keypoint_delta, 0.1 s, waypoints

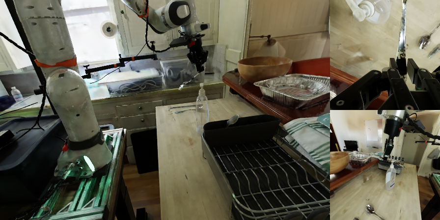R 162 198 844, 22 98 0, -53 12 84, 20. Camera 514, -5 44 90, 99 10 0

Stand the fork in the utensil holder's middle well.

R502434443510496524533491492
